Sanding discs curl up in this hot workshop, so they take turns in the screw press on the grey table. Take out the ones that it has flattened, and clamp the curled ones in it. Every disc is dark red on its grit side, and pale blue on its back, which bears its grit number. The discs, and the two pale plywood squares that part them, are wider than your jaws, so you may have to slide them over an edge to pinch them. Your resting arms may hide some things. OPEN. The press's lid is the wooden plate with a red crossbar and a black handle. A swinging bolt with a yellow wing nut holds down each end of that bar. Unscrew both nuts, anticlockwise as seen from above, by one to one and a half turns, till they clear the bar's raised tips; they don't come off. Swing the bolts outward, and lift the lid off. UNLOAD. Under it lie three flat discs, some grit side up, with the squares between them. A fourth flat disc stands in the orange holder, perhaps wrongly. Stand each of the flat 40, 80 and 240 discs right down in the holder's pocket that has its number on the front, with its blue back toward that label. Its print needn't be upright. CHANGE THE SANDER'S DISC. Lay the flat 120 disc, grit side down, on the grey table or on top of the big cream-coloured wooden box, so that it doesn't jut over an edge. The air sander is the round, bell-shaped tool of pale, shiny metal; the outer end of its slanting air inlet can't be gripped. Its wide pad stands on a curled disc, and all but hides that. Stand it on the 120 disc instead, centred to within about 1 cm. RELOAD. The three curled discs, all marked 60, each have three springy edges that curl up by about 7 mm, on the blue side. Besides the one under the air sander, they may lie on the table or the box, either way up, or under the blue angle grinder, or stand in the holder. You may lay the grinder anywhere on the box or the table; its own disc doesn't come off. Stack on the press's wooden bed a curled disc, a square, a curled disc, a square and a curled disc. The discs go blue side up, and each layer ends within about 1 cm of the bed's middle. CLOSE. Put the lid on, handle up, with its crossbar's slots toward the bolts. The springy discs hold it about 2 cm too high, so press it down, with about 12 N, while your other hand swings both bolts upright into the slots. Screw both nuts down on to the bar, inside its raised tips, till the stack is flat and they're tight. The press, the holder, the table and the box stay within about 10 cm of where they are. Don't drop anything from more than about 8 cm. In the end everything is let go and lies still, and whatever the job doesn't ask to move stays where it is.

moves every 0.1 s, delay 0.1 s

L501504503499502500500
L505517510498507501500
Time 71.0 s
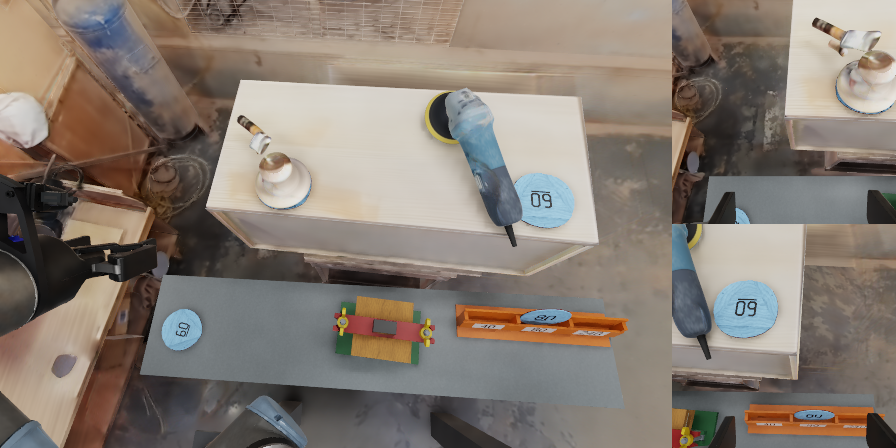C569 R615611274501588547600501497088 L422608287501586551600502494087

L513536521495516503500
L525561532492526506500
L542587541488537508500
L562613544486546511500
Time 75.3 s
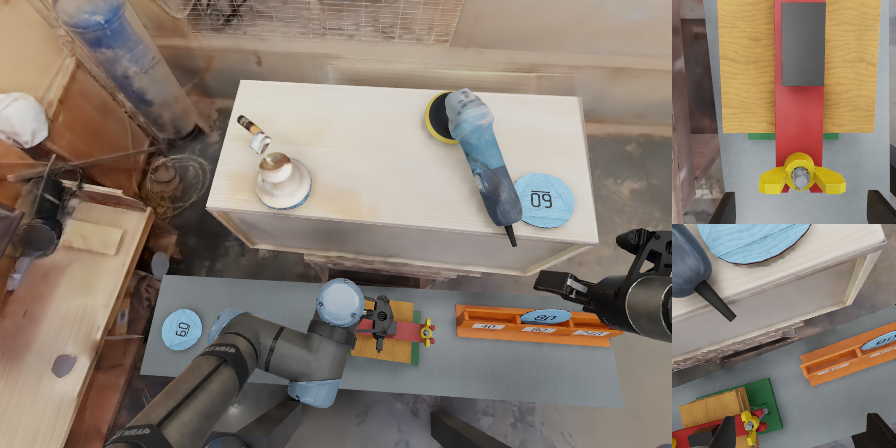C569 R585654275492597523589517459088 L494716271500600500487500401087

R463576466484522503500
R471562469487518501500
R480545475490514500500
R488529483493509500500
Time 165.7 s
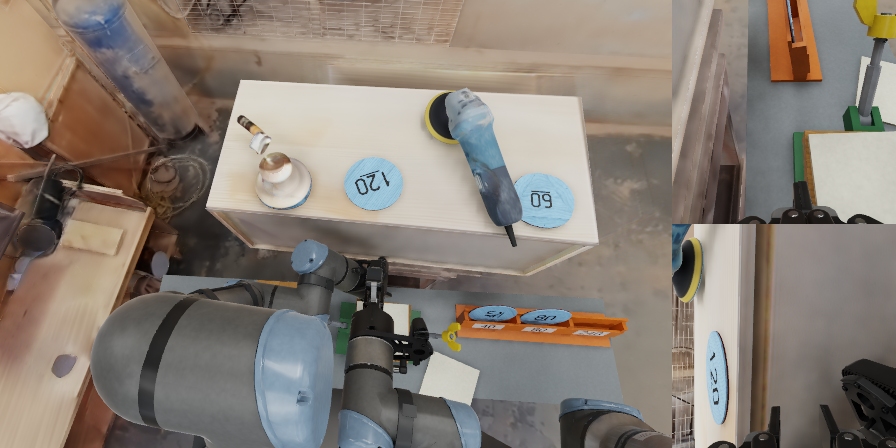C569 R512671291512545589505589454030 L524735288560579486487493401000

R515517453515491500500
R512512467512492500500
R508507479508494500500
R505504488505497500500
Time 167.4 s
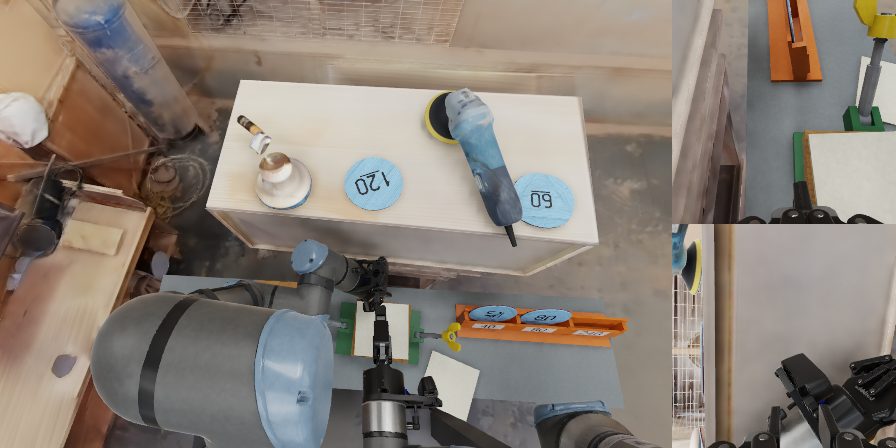C569 R513684272504531595508595469030 L524735288560579486487493401000

R478582453498504502500
R485587450500505502500
R492589449502505502500
R501587450505506502500
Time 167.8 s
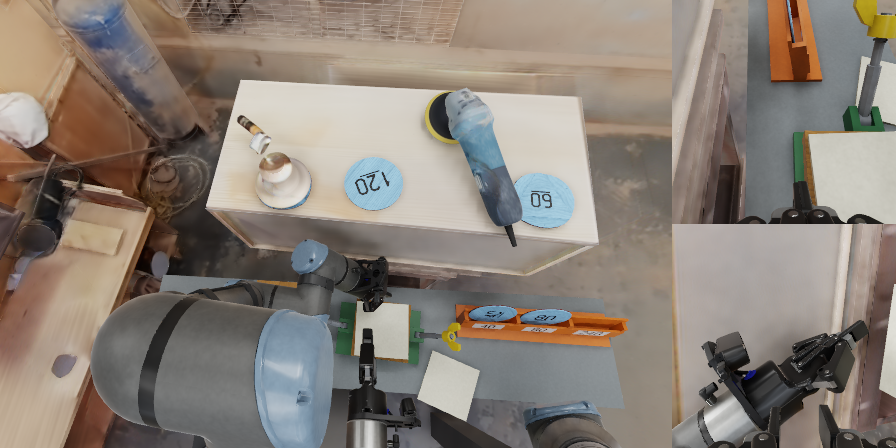C569 R508703262506533594506594467030 L524735288560579486487493401000

R508583453507506502500
R515577457509506503500
R520569463510505503500
R522560469511504504500
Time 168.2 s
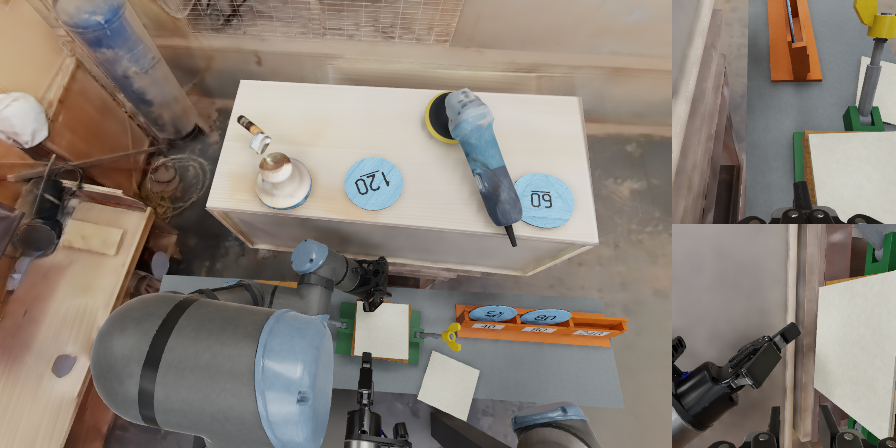C569 R509723250510528595502596471030 L524735288560579486487493401000

R523550475510503504500
R520539481509502503500
R516528487507502502500
R510518492505501501500
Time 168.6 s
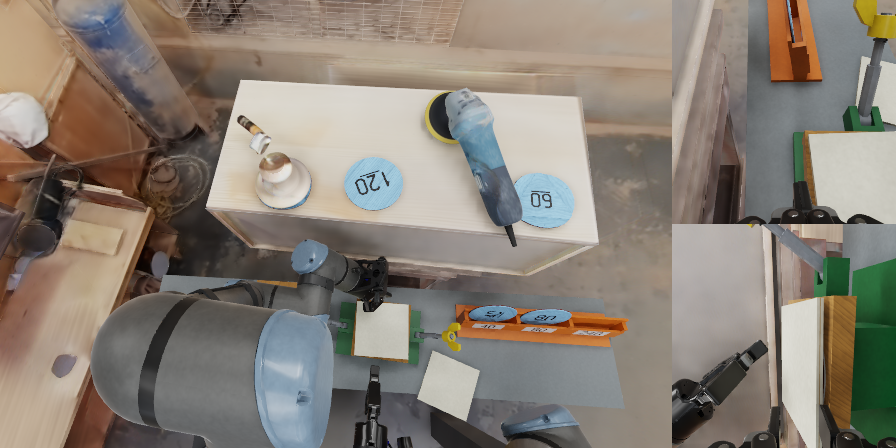C569 R514735244512521597499598479030 L524735288560579486487493401000

R506510495
R503506497
R501503498
R500502499
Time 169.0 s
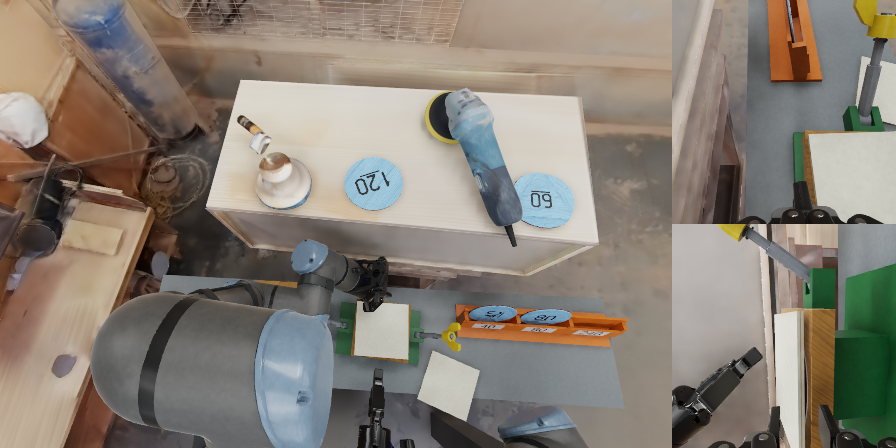C569 R516738242512517598498598483030 L524735288560579486487493401000

hold
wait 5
R501500506 L499505498
R502500511 L499509496
R503500515 L499513496
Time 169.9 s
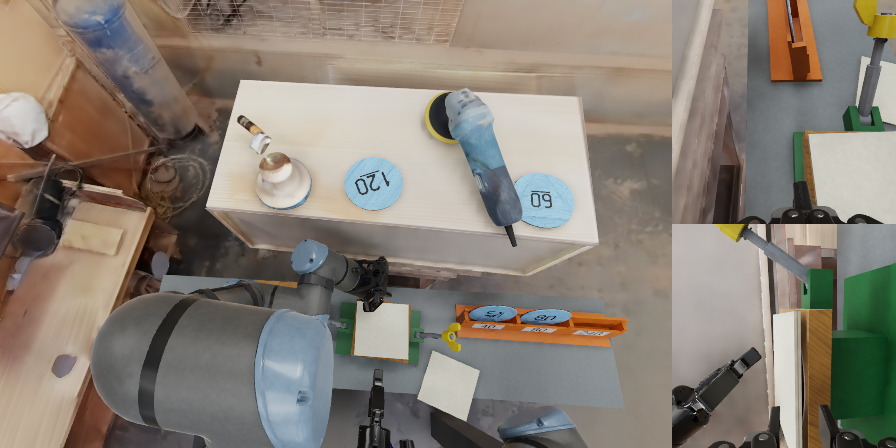C569 R516739242512517598498598483030 L524735288560579486487493401000

R504500518 L499515497
R503500517 L500514498
R503500515 L500513499
R502499511 L500510499
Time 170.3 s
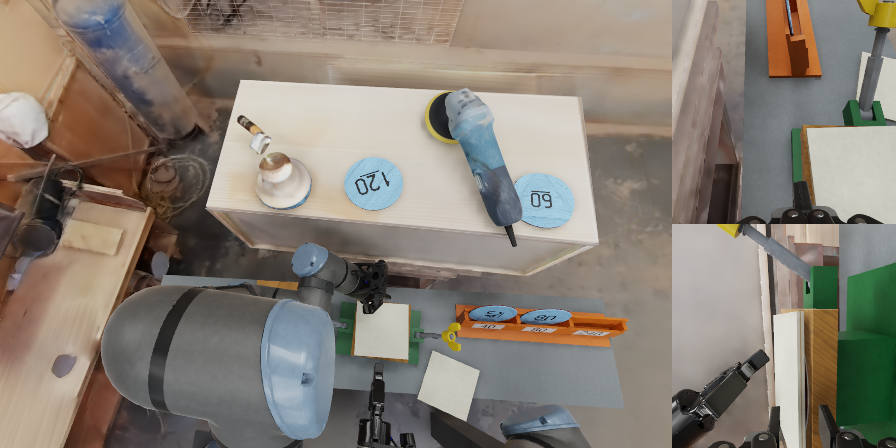C569 R516739246512517598498598483030 L524738287560579486487493401000

R502499507 L500506500
R502499504 L499504495
R501499503 L499502490
R501499502 L498501485
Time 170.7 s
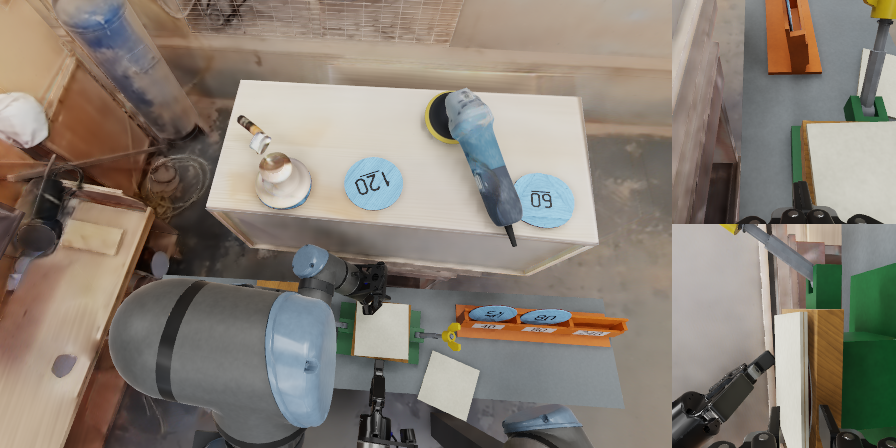C569 R517739248513517598498598483030 L524740287560579486487493401000

L498501481
L497500480
L497499479
L497499480
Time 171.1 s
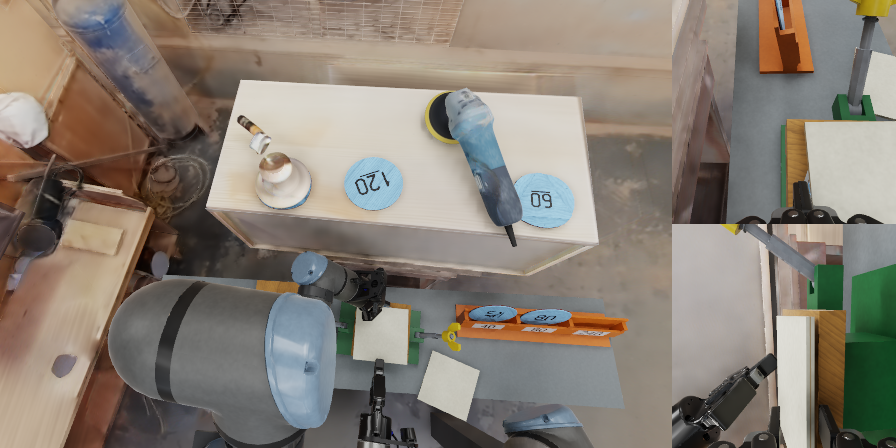C569 R517739248512517598498598483030 L524740283560578486487493401000

L497499480
L498499485
L499499490
L500500494
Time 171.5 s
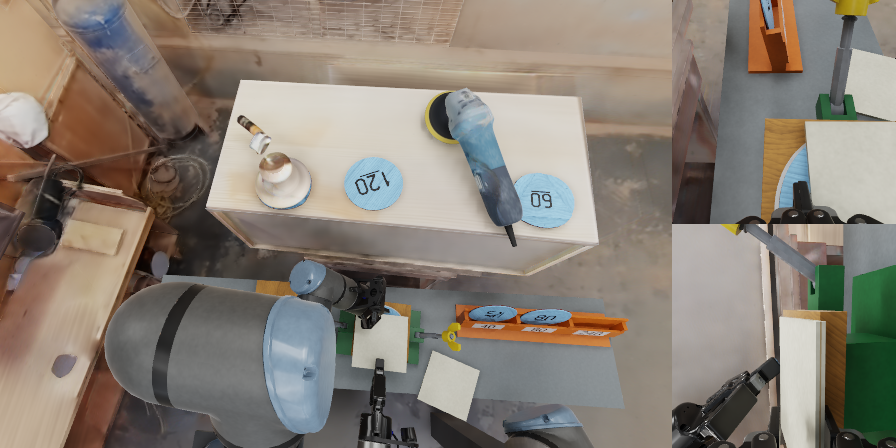C569 R517739248512517598498599483030 L523740278560578486487493401000

L500500497
L501496502
L501493507
R500500499500500500470 L501491513
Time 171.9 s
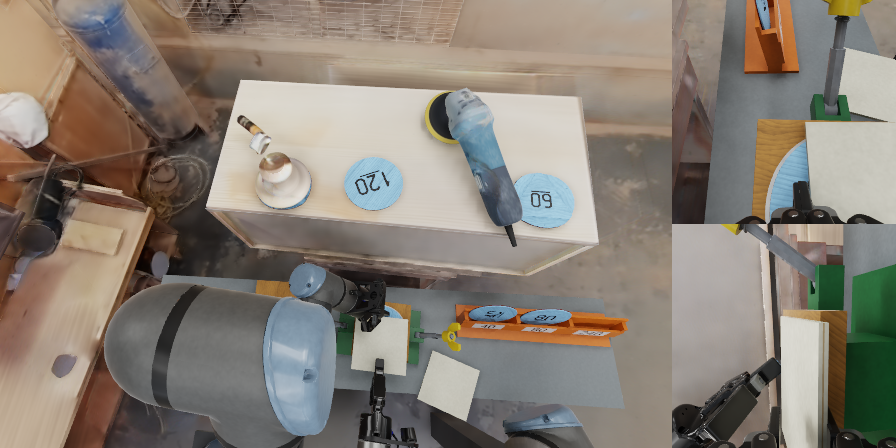C569 R517739248512517598498598483030 L523740277560578486487493401000

R500500499500500500470 L502491518
R500500500500500500470 L502492521
L502493523
R500500500500500500480 L502495519
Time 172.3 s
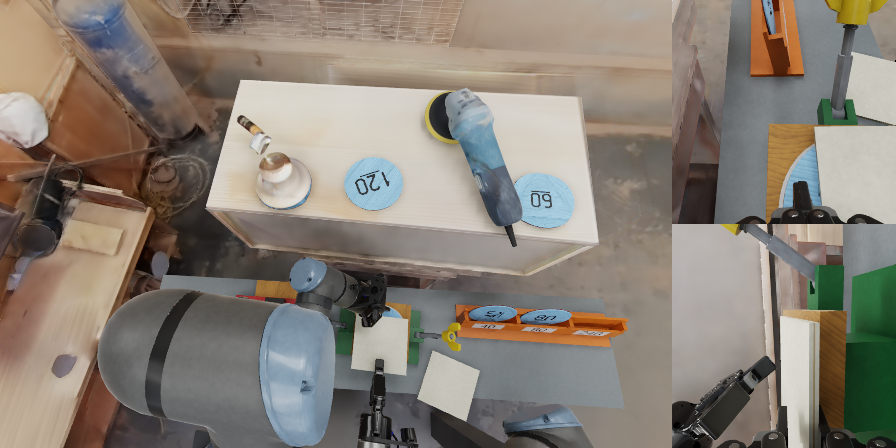C569 R517739248512517598498598483014 L524738280560579486487493401000

R500500500500500500492 L502496518
R500500500500500500492 L501497517
R500500500500500500492 L501497517
L501497514
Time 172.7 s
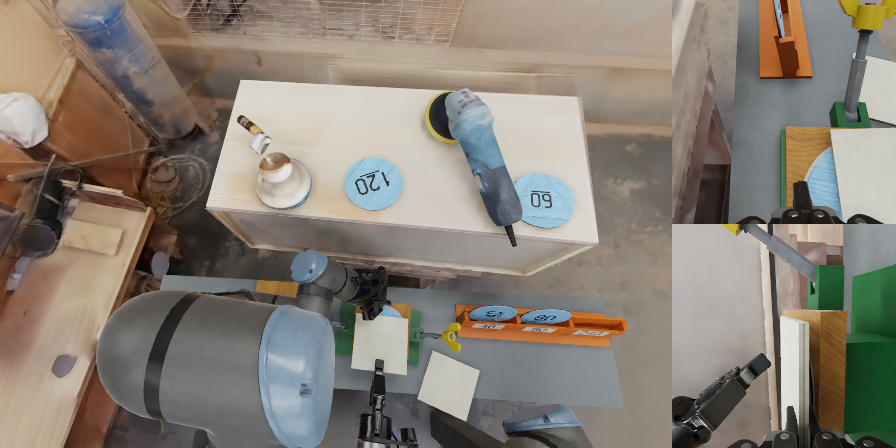C569 R517738248512517598498598483009 L524737284560579486487493401000

R500497500 L501498513
R500495500 L500498511
R500492500 L500498510
R500493500 L500499508
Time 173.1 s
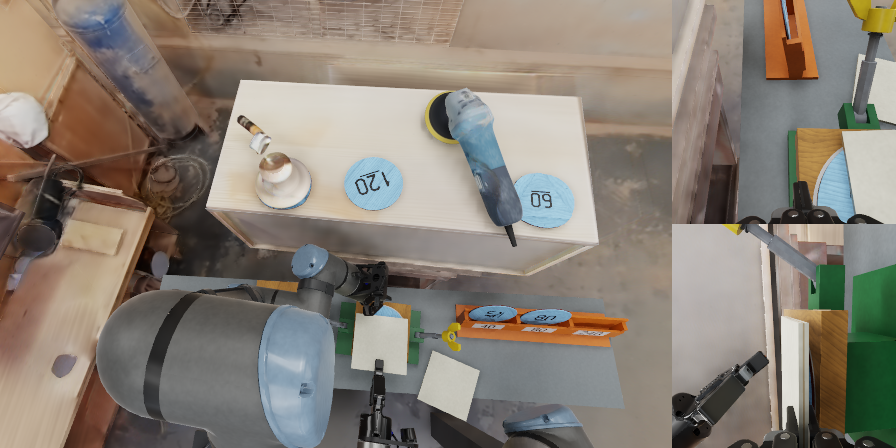C569 R517738248512517598498598483008 L524736286560579486487493401000

R500492500 L500499506
R500492500 L500500505
R501492500 L499500504
R501492500 L499500503
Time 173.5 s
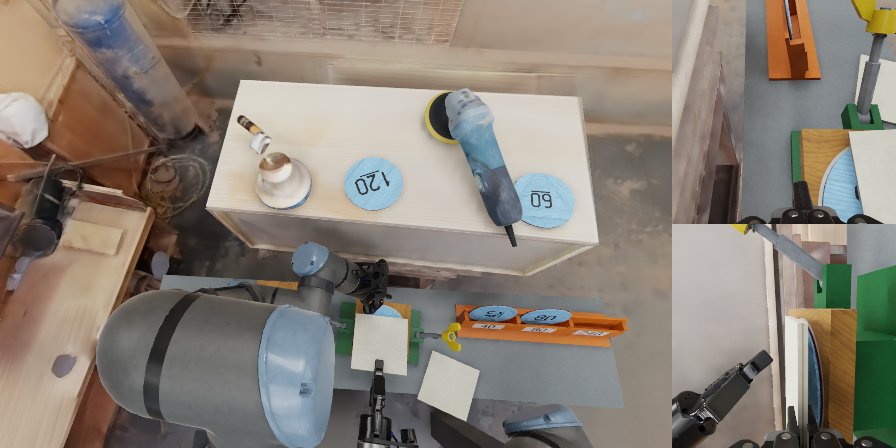C569 R517736248512517598498598483007 L525736287560579486487493401000

R501493501 L499500503
R501494501 L499500502
R501495501
R501495501
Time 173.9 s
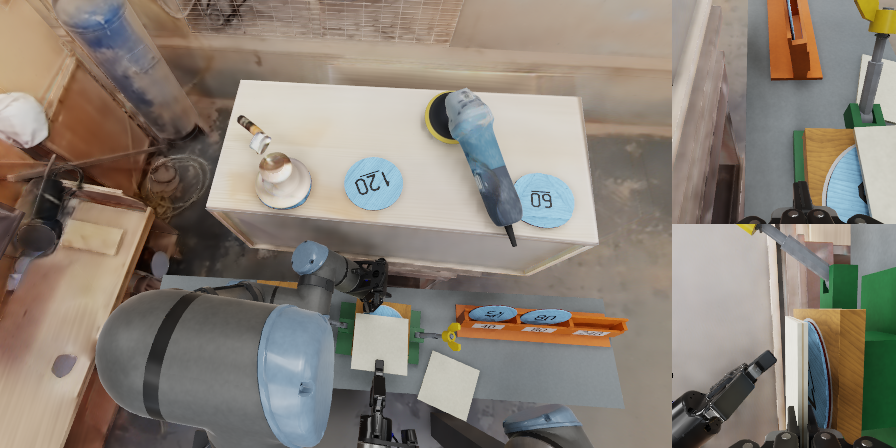C569 R517735248512517598498598483007 L524736288560579486487493401000

R501495500
R501495500
R501495500
R501495500
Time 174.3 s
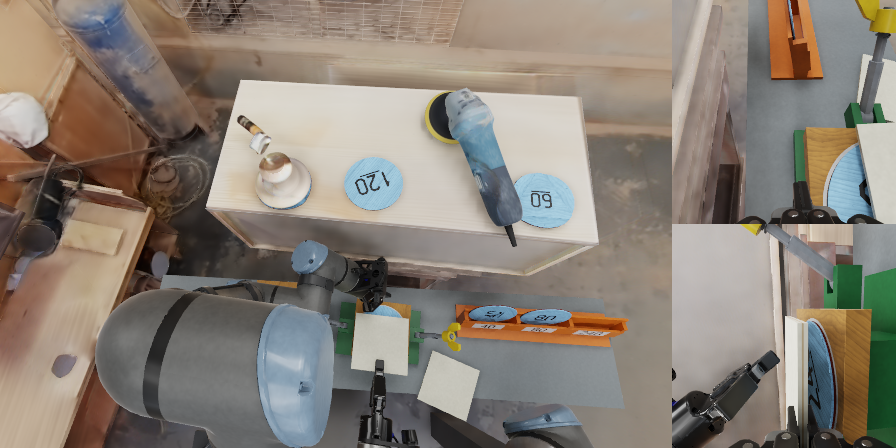C569 R517734248512517598498598483007 L524736288560579486487493401000

R501495500
R500496500
R500496501
R500496501
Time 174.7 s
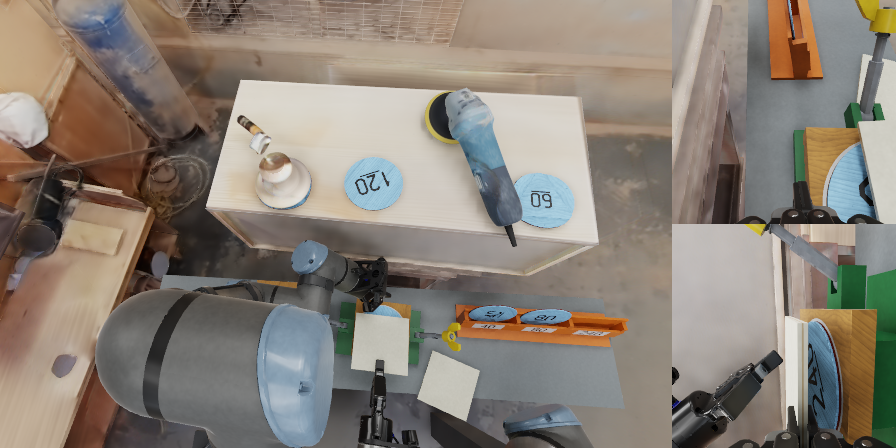C569 R517732248512517598498598483007 L524736288560579486487493401000

R501496501
R501496501
R501497501
R501498501
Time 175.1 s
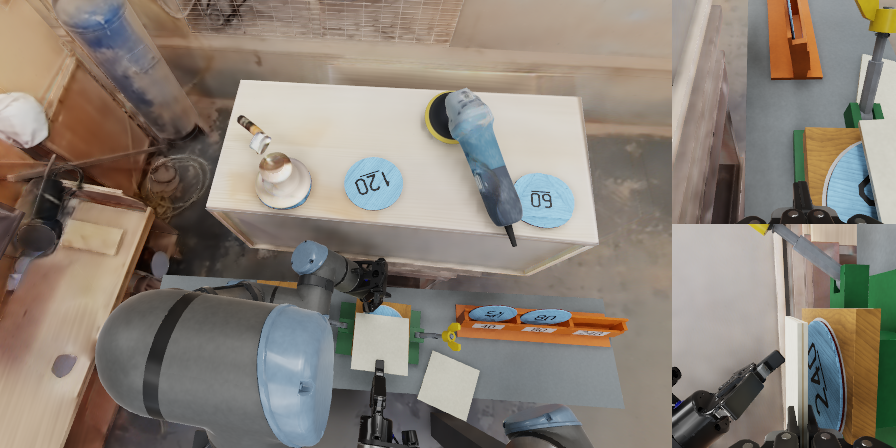C569 R517732248512517598498598483007 L524736288560579486487493401000

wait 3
R501500492499500498493
R504500469499500494493
R511497440499499488493
R521492413501499482493
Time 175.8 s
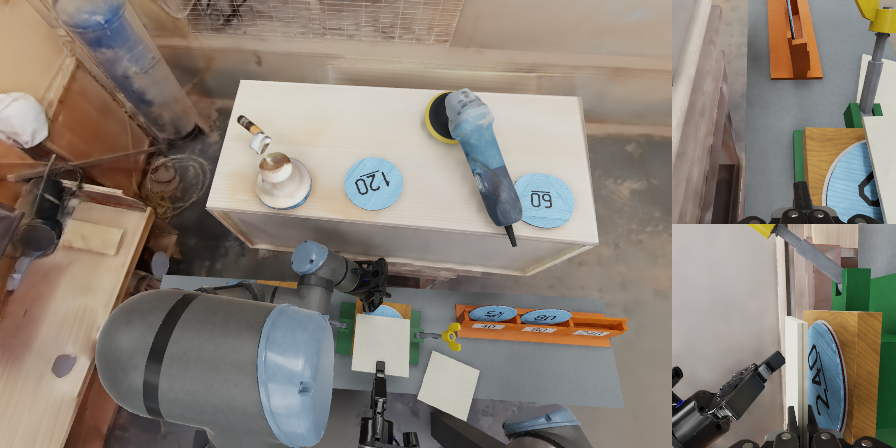C569 R517731246513517598500598482007 L524736288560579486487493401000

R530486398503499479493
R537480398506499480493
R535480416506499484493
R526484441505499489493
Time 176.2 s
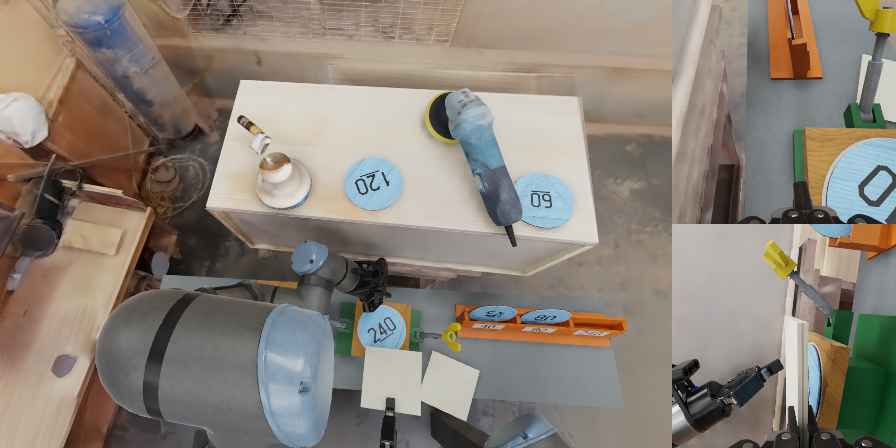C569 R523729224514514598516597484007 L524736288560579486487493401000

R517489464503499494493
R509494481502500497493
R504498490
R502499495
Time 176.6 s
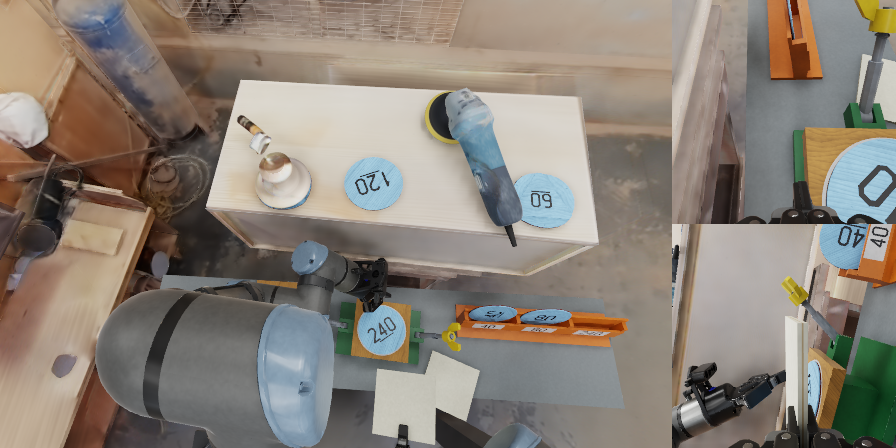C569 R528725213515509599523597488007 L524736288560579486487493401000

R500500497
hold
hold
hold
